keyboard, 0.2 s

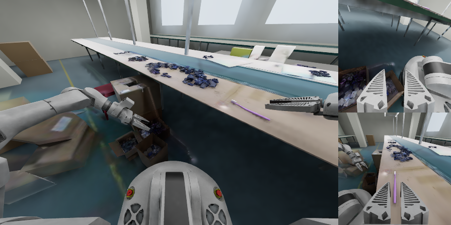R 417 239 317, -47 54 70, 83 -2 56, 38. L -147 488 424, 74 67 3, 24 -22 -94, 67. Base. Camera 315, 0 66 75, 100 1 0

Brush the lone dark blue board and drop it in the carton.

R> d2 r3 s2 z2 L> a1 r6 w1
